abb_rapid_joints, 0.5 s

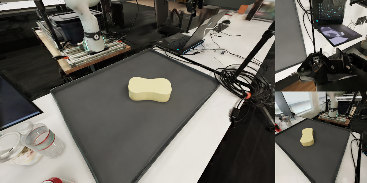R joints 21 11 10 -109 31 139 13, 568 405 332, 12 51 -85, 0 86 51, 58. Camera 910 -357 469, -51 46 -72, 67 74 1
MoveAbsJ [20.6,11.2,10.2,-108.6,31.0,139.2,13.0], vmax, fine, tool0;
g_MoveTo 58.0;

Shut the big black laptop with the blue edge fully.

MoveAbsJ [22.5,31.6,9.6,-82.4,25.1,128.9,16.9], vmax, fine, tool0;
g_MoveTo 11.9;
